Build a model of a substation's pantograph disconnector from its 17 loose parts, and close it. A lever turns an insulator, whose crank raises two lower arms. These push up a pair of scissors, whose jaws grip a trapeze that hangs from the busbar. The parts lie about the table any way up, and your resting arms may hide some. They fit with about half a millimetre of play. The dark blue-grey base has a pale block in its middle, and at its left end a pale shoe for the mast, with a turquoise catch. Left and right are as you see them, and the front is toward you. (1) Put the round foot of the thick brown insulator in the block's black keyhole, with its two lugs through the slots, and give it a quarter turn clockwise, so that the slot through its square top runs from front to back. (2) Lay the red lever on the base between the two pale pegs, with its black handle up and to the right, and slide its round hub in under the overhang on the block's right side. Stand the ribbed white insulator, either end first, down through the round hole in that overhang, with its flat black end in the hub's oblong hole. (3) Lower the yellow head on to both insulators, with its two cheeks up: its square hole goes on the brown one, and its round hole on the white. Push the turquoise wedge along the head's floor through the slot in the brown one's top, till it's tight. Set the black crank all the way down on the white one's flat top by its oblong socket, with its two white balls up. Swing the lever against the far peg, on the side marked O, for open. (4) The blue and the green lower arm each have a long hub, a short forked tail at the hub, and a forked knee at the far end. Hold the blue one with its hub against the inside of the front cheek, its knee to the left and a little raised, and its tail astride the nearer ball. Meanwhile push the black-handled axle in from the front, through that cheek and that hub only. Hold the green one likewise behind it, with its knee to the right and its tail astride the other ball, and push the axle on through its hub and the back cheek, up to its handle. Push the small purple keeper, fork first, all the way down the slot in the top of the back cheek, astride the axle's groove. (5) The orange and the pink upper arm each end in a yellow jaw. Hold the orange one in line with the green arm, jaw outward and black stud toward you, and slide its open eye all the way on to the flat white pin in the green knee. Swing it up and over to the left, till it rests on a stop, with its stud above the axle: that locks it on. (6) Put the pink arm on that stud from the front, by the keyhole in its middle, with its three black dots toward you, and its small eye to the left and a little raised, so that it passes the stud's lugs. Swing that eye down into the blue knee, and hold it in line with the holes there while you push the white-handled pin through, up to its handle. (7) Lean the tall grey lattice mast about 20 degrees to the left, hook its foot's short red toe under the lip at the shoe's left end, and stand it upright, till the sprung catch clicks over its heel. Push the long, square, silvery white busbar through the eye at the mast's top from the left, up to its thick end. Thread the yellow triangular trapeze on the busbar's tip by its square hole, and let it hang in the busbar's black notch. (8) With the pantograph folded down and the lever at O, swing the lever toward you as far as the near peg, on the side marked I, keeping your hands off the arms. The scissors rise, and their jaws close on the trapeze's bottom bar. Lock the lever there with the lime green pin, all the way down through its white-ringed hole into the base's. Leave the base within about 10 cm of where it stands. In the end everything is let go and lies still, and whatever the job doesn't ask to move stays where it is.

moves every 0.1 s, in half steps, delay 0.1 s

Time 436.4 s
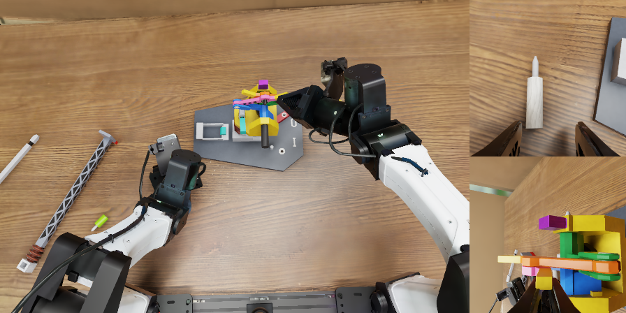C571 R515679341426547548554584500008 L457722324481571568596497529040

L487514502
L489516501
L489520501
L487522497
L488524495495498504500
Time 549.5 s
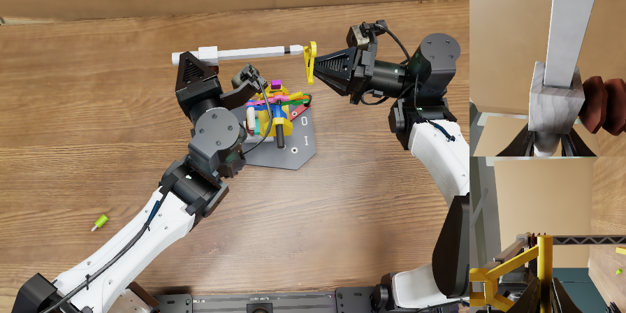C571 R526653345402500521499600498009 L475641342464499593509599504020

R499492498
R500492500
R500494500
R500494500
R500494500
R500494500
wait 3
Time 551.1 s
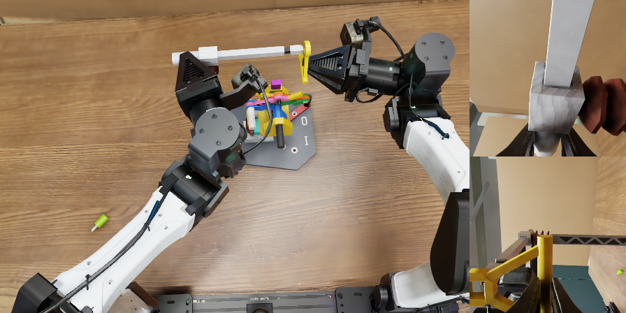C571 R523651344402498517498600502009 L475641342464499593509599504020

R492512502494500501491
R489512501
R485510501
R482510500
R478510500
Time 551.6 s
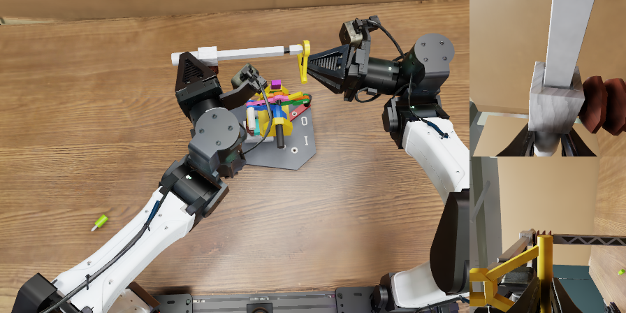C571 R523651344402498517498600502009 L475641342463499593510599504020

R475510499
R472510498 L503498501
R469510495 L505498502
R472510494 L508498503
R474510493 L510498502
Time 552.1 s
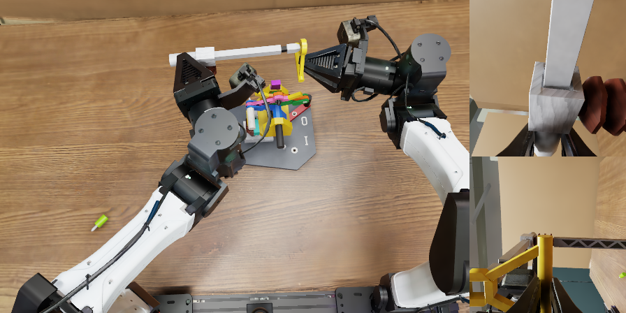C571 R522651345402497519498600502009 L474641342462499592510599505020

R474510493 L510498502
R476510492496496500491 L510498502
R476510492496496500492 L510498502
R476512492496496500491 L510498502
R476510492496496500492 L510498502
R478510491496496500491 L512498501
R478512491496496500491 L512498501501506502490
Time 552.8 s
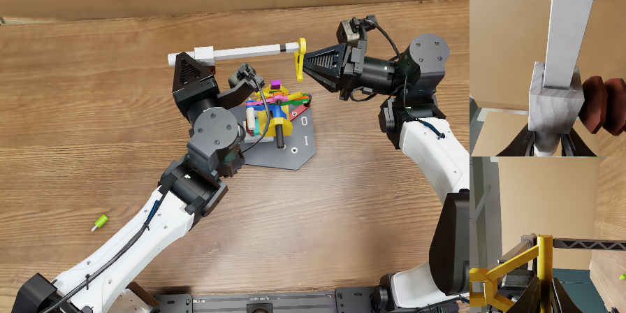C571 R521651345402497520498600502009 L473641342461499592510599505020

R478512491496496500491 L512498501501506502490
R478512491495496498492 L512498501501506502490
R480512490495496498492 L512498501501506502490
R480508490 L512498501501506502490
R494502496 L504498500
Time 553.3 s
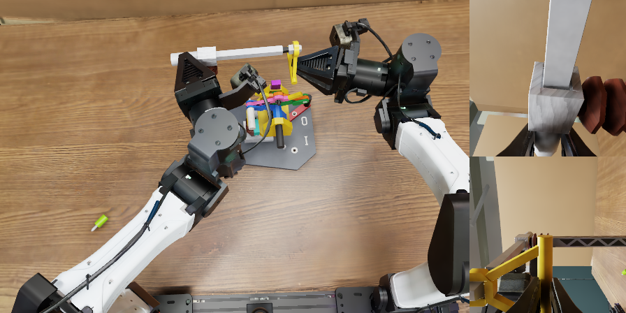C571 R517652344401498517498600498009 L475641342464499593509600504020

R508502503
R510502502
R510500502
R509500500
R506500499
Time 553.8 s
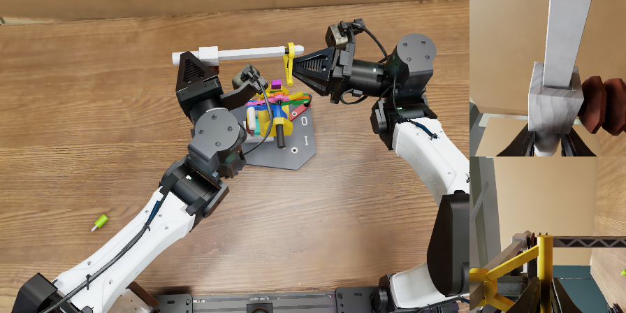C571 R517652344401498517498600499009 L475641342464499593508600505020

R504500500
R504502500
R504500500
R504500500
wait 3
R492498497501500502491
R485494496503500501491
R482506495
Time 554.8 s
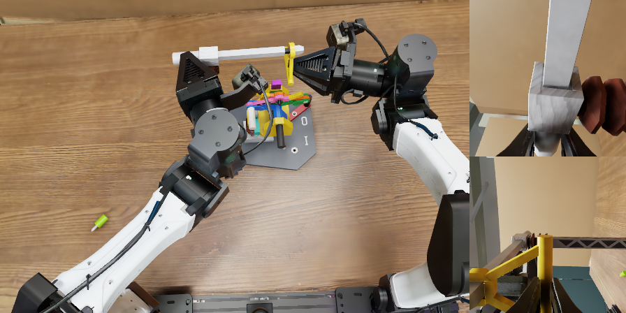C571 R517652344402498518498600501009 L475641342464499593509600505020

R481514494497498499491
R481514494
R487516495
R491518495
R494518496496498500491
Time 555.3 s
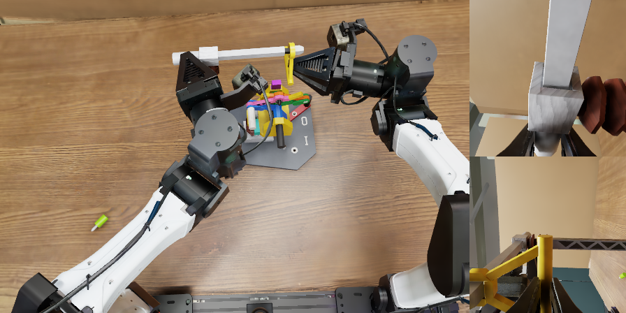C571 R517652344402498519498600501009 L475641342464499593509600505020

R499516498
R494512496
R485508496496496500491
R485508496
R487508497
R489508496
R489508496
R489508496
R489508496
R489508496
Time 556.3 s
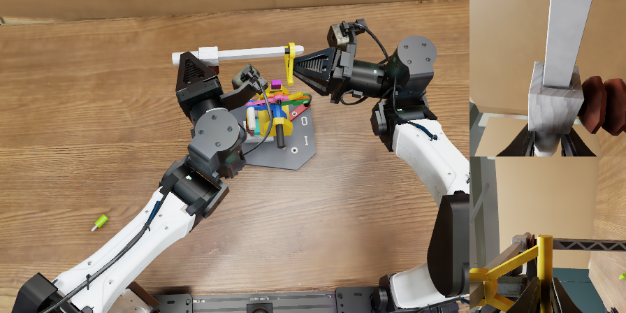C571 R517652344402498519498600502009 L475641342464499593509599505020

R492508497
R492508497
R495508498
R495506498
R496506497
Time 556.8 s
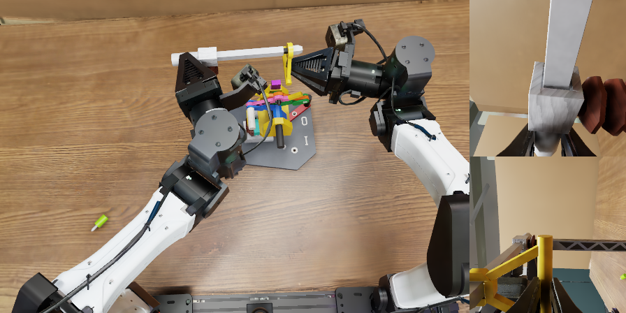C571 R517652344402498519498600501009 L475641342463499593509599505020

R497506499
R497506499
R497506499
R499506498
R499506498
R499506498
R499506498
R499506498
R499506498
R500504500
R500504500
R500504500
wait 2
R503498501
R504494503
R504494503
R504494503
R504494503
R504494503
R504494503
R504494503
R504494503
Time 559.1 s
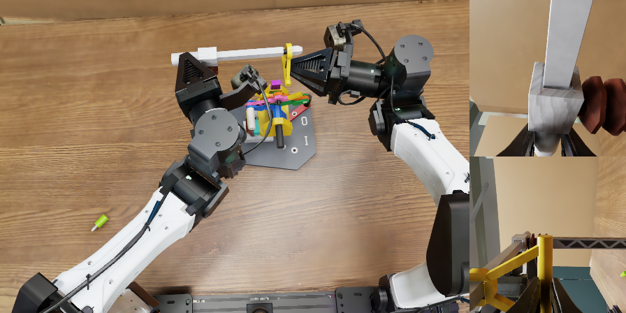C571 R516652344402498518498600500009 L474641342463499593509600505020

R504494503
R504494503
R504494503
R504494503
R504494503
R504496503
R491496500
R478496495
R476512496497500499491
R476526496494500501491
R484522499
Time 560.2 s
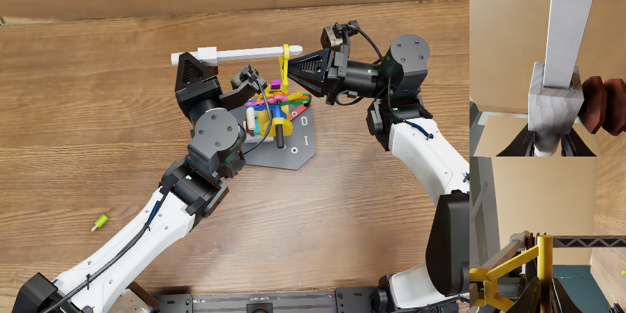C571 R515653344401499517498600499009 L474641342463499593509599505020

R493528499493502499491
R500532500488502499491
R503532501491502500491
R505530502491502500491
R504516500493502499491
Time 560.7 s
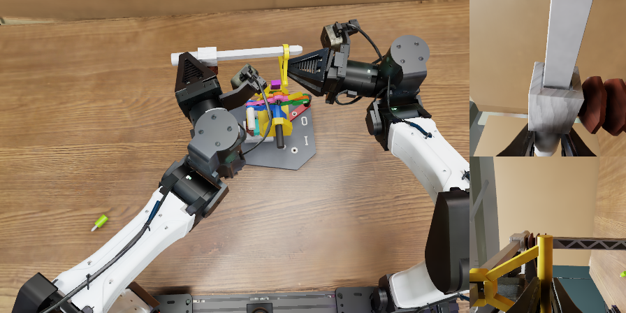C571 R515653344401498517498600502009 L474641342463499593509599505020

R504502498496502500491
hold
hold
R504502498
R504502500
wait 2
R501500497498502501514 L500500500500498500514
R502502499500500500513 L497502499498498501512
R517498498502500499510 L502508481495498504507
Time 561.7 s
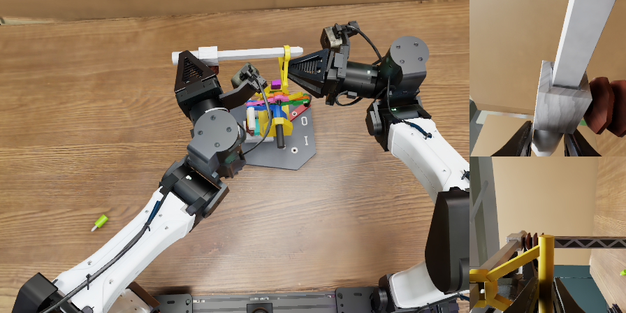C571 R515654343401499516498600498016 L475640342465497594514599508028

R536486500507502501500 L498522463489492514500
R564488498511504499500 L509528440488500517500
R582490495511506499500 L517536425488508517500
R562492494508504498500 L500542442487504520500
R557504499521508492500 L496552446484510521500
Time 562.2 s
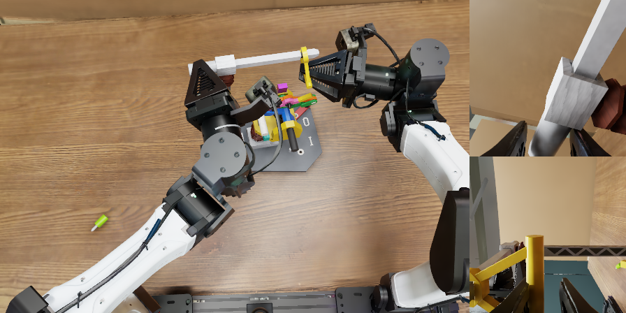C571 R524654342401499515499600500022 L483637333474496596523597511032

R559516502531514487500 L493564445483518524500
R570526515551518482500 L495578440479528526500
R576538527561520479500 L500590445477532531500
R576554536567522474500 L496602455476528534500
R579568548566526470500 L492612466476526538500
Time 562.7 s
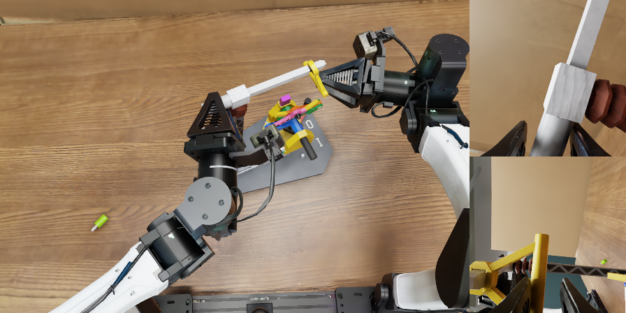C571 R530655338401502513504599513023 L489639321501498600527596502032

R583586560566530466500 L484628472475522544500
R564574558578520459500 L492634479473528545500
R531516540579506466500 L487644495472512552500
R520488532567504474500 L478650513473496553500
R515482526543504483500 L468646525475482554500
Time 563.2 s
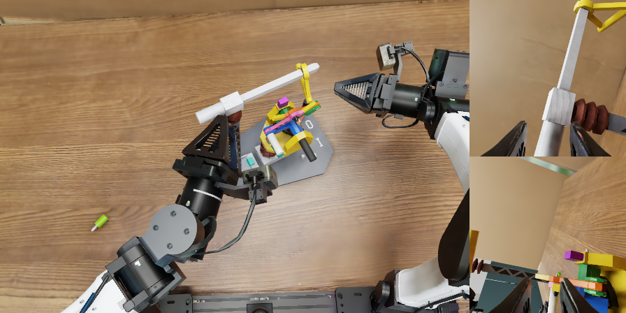C571 R541671343404512526521592534022 L493639311530497595530595493032

R513482522528504489500 L458642527475476554500
R511484519521504492500 L453640527477472553500
R511482519518504491500 L450638529478470555500
R520504522524504486500 L461636515479486553500
R528528524531502478500 L470620499483504546500
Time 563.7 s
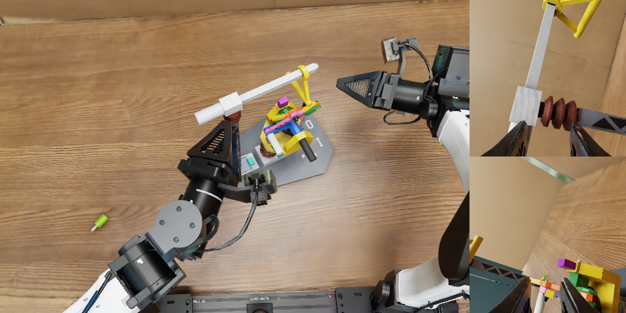C571 R542669345405513528525587543022 L492648313530506595521597487032

R530554525537498471500 L483594484485522534500
R528564526546496466500 L497570475489534523500
R527560527555490462500 L507568474488540521500
R526556525553488463500 L513572476488544521500
R524558526553484463500 L504562485490534520500
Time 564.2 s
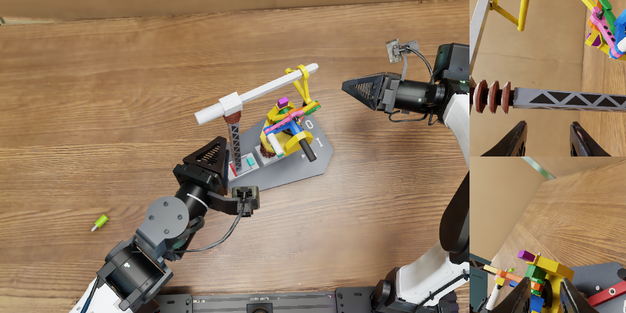C571 R548680349408524530537573557022 L490660311543518589508597477032

R523562524549482465500 L496550491491524518500
R520562523548480465500 L495542494495514516500
R519562524546478466500 L494540496497506517500
R515560522544474467500 L492536497497500517500
R511562522542472468500 L487536502499496516500
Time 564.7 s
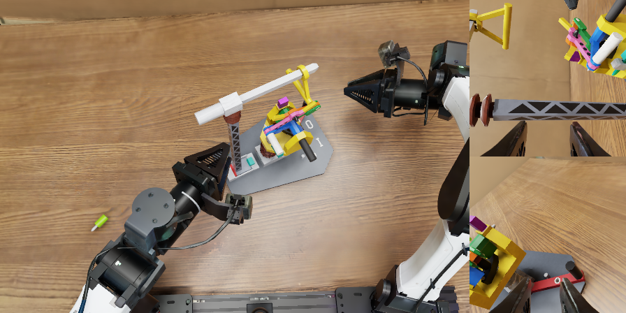C571 R552692354410535527542547578022 L491663309555522581503596472032

R508562521541468471500 L486532503499494516500
R504562518539466474500 L485532505501494515500
R497560517540464476500 L485530505501494515500
R493560517539462479500 L487530504500494513500
R484554512536462482500 L487522504501494511500
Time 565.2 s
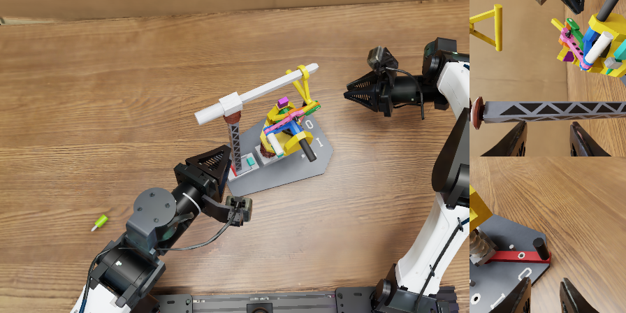C571 R555704359413546519530518594022 L491666309555525580498596471032

R474548511533462486500 L488514503499494507500
R469536504526468489500 L493506504
R467526501517478494500 L495500503
R468518498508488498500 L499500503
R468516498502492499500
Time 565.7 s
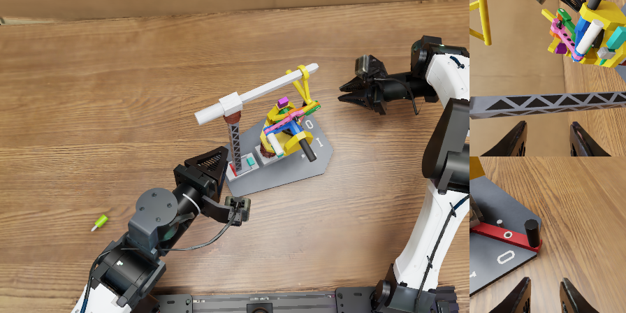C571 R553710360414550512515501599022 L490668309552527581496596471032

R467518496
R468520493494496501500
R469522491492498502500
R468524489490498503500
R472524485487498504500
